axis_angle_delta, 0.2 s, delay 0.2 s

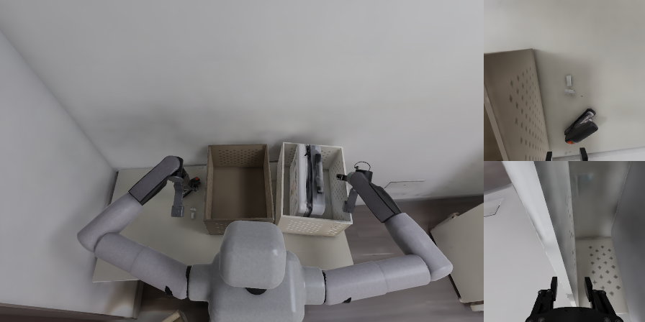R 501 -420 220, 55 -11 -83, 20 98 0, 39. L 408 294 232, 19 0 -98, 0 100 0, 40. Camera -115 29 1286, 54 3 -84, 4 -100 -1

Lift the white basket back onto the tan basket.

right position: 0.0 0.0 0.0; rotation: 0.08 -0.26 0.96 0.1; gripper: 4.0
left position: 2.7 -8.6 6.3; rotation: -0.13 -0.88 -0.46 7.2; gripper: 4.0
